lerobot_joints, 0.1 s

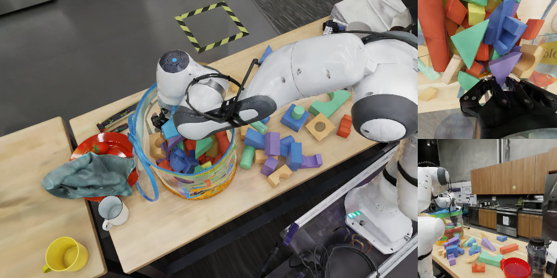R joints 34 25 1 -104 0 136 49, 552 388 128, 9 7 -99, 24 97 9, 29. Camera 83 585 1030, 36 -26 -89, -59 -81 0
{"j1.pos": 34.3, "j2.pos": 24.7, "j3.pos": 0.8, "j4.pos": -104.0, "j5.pos": -0.4, "j6.pos": 135.9, "j7.pos": 48.9, "grip.pos": 33}

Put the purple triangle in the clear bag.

{"j1.pos": 34.3, "j2.pos": 24.4, "j3.pos": 0.8, "j4.pos": -104.5, "j5.pos": -0.4, "j6.pos": 136.1, "j7.pos": 48.9, "grip.pos": 0}
